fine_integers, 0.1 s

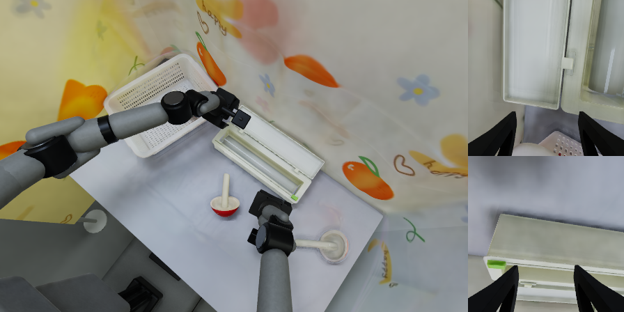R 495 -239 111, 45 5 -89, -16 99 -3, 47. L 640 19 137, 32 -26 -91, -95 -4 -32, 54. Camera 347 -201 897, 24 17 -96, 58 -82 0
49528,-23903,11138,-2194,26593,110,4710,64000,1918,13705,-21420,21494,-6502,5390

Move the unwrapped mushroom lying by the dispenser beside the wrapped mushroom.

47706,-20077,11811,-3786,27062,378,4840,64676,2001,15154,-21230,21365,-6732,5534
